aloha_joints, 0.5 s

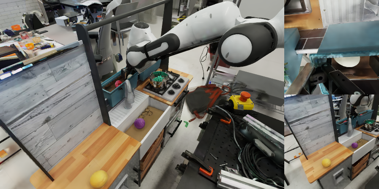R joints -10 77 4 -47 -6 142 -4, 851 -119 140, 31 -4 -95, 3 100 -3, 68. Camera 299 471 686, 46 -60 -65, -79 -61 0
[-0.182, 1.341, 0.077, -0.814, -0.113, 2.479, -0.078, 0.77]

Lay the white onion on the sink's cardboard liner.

[-0.182, 1.341, 0.077, -0.814, -0.113, 2.479, -0.078, 0.07]
